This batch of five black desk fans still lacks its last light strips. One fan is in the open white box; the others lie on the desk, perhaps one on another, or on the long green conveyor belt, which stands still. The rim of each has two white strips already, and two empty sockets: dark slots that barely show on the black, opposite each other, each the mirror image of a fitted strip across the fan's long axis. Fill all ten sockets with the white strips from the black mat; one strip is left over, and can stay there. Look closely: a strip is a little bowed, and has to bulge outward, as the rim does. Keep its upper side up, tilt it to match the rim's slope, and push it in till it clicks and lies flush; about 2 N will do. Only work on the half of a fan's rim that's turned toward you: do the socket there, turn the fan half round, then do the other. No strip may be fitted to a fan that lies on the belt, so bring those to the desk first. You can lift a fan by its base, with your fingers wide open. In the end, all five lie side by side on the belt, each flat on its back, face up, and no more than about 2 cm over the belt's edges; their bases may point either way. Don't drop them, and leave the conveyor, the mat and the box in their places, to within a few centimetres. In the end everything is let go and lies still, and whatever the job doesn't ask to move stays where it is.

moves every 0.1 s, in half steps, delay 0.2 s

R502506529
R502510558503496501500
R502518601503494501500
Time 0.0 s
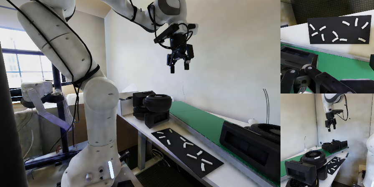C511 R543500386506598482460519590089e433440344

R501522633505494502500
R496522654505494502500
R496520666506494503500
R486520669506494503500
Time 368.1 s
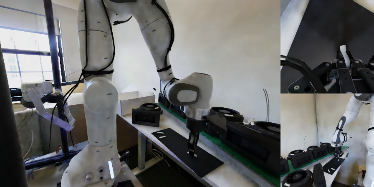C511 R555585360500600501441501419010e474437353

R513384600498510496490
R514386615496512497490
R510398624496514497491
R506408630496516497491
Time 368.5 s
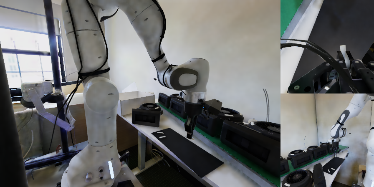C511 R556569374501600503436503423010e463435350

R498428637497516495491
R492446642498518496491
R480468649500518496491
R473484653502520495491
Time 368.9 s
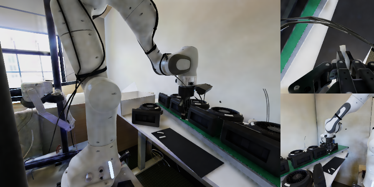C511 R555556395505600502430505428009e457435350

R462496654502520495491
R457504657502520492491
R448508657506520490491
R441512656508520489491
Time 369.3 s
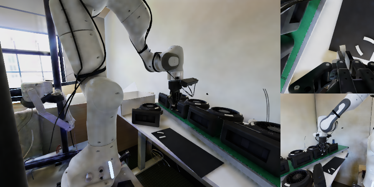C511 R547553417509600503424509436009e455435353

R430512649507520487491
R422512642508520485491
R411512634508520482491
R402510627510520481491
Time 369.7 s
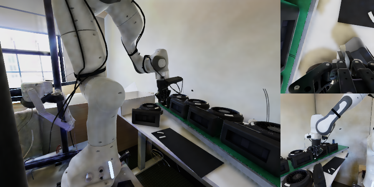C511 R534553439515599506418516445009e454435356

R391512615513522477491
R382512606515522476491
R381520591516522475491
R382524581518520474491
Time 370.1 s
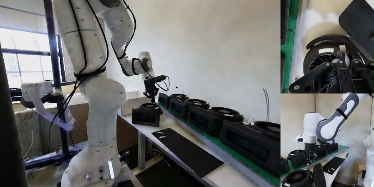C511 R517553456527596509414528456009e451436359

R406532562517516477491
R431540548515514481491
R466544534512508489491
R487548527509504495491
